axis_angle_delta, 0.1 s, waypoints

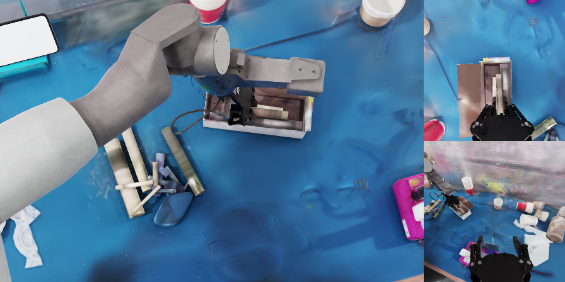R 265 -438 262, 76 32 -57, 38 -93 -1, 70. L 428 -77 43, -11 -33 -94, -95 30 1, 14. Camera 164 36 973, 23 -4 -97, -18 -98 0

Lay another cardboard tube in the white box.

left position: 0.1 0.0 0.0; rotation: -0.22 -0.25 -0.94 0.9; gripper: 1.7
